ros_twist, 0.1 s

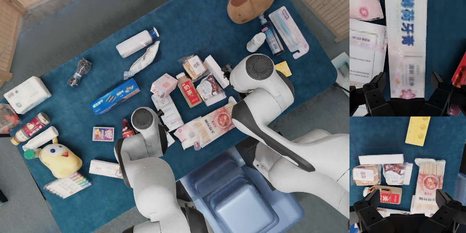R 335 -208 277, 0 0 -100, -100 -6 0, 85. L 398 124 63, -1 0 -100, -11 99 0, 70. Camera 316 59 1367, 4 -3 -100, -54 -84 0

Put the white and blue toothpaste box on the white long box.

right_twist: {linear: {x: 0.000, y: 0.000, z: 0.000}, angular: {x: 0.00, y: 0.00, z: 0.00}}
right_gripper: {position: 0.085}
left_twist: {linear: {x: 0.007, y: -0.005, z: -0.033}, angular: {x: 0.00, y: 0.00, z: 0.00}}
left_gripper: {position: 0.070}
